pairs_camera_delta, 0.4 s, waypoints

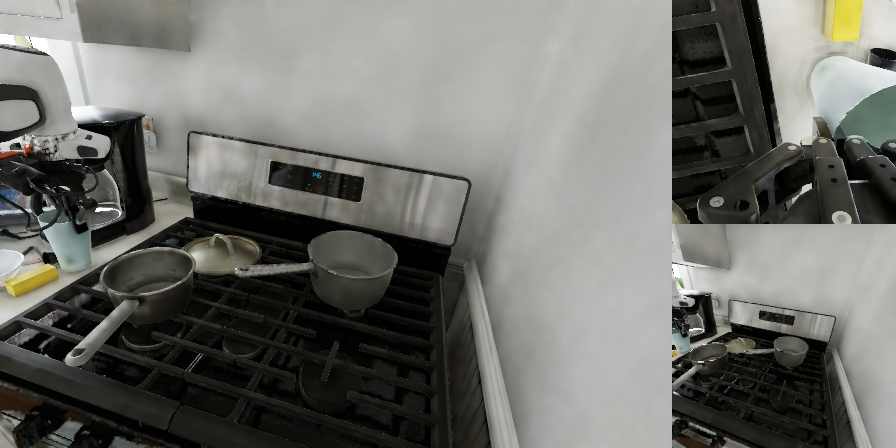R -554 5 707, -16 83 54, -90 -34 25, 4. Camera 486, 11 -89 -43

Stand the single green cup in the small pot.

position x=+32 y=-64 z=-51 rotation rx=-0.2 ry=+0.0 rz=+0.1 grip=-4
